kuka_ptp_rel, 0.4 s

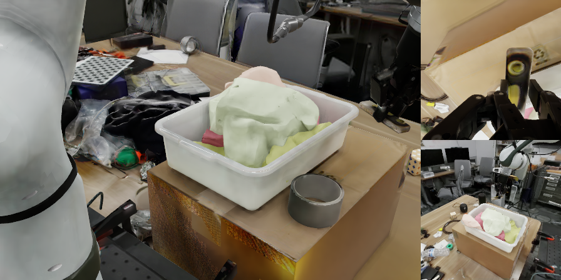R joints -40 18 22 -117 13 134 -91, 578 -148 405, 9 26 -96, -90 44 4, 26. Camera -128 -355 727, 65 58 -49, 66 -75 0

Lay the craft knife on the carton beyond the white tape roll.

PTP_REL {A1 0.28, A2 -0.13, A3 -0.29, A4 0.03, A5 0.34, A6 -0.03, A7 -0.32}
GRIP(0.3)
